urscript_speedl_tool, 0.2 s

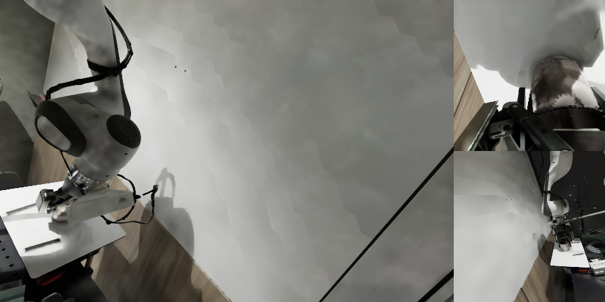R -283 441 447, -37 89 26, -53 3 -85, 69. Camera 522, 11 24 96, 90 -43 0

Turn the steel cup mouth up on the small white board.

speedl(in_tool([0.000, 0.000, 0.000, 0.00, 0.00, 0.00]), a=5)
rq_move(0)
